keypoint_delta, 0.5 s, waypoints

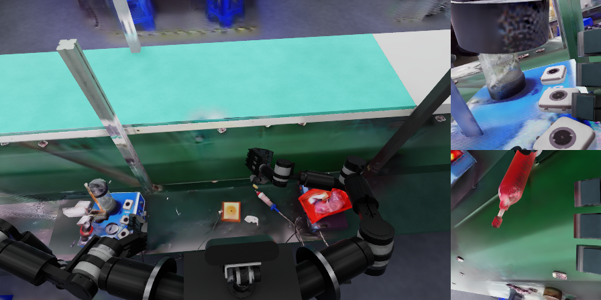R 228 1273 708, 88 47 8, 9 0 -100, 55, tips -112 -61 134, -117 -123 136, -94 -143 135, -69 -160 128. L -482 1230 358, -70 29 65, 64 -17 75, 64, tips -110 59 136, -120 128 139, -99 151 135, -75 169 128. Camera 1380, -1 84 55, 100 1 0

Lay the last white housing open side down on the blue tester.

R500500500500500496500500505t500500500i501501500m500500500r500500500 L497486495504500507493502493t500498501i493509501m495507500r495507500
